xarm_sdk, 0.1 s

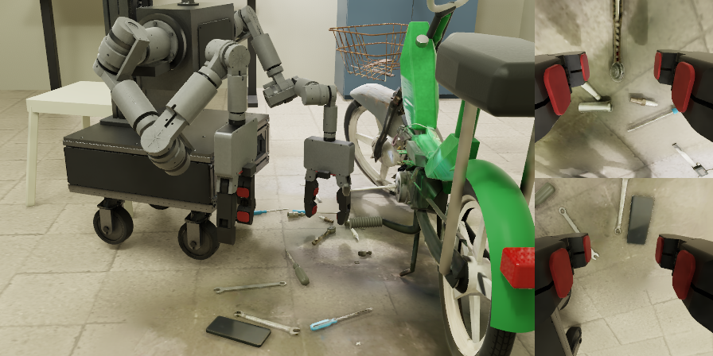R 333 -428 283, -3 0 -100, 0 -100 0, 106. L 424 193 75, 0 0 -100, -97 25 0, 106. Camera 894 -1741 945, -32 88 -34, 94 34 0
right.set_servo_cartesian([332.6, -428.4, 283.0, 179.9, 1.6, 0.0])
right.set_gripper_position(850)
left.set_servo_cartesian([424.0, 192.7, 75.4, 179.8, -0.3, -104.5])
left.set_gripper_position(850)

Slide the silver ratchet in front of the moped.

right.set_servo_cartesian([332.6, -428.5, 283.0, 180.0, 1.6, 0.0])
left.set_servo_cartesian([427.4, 214.9, 47.6, 180.0, -0.2, -105.2])
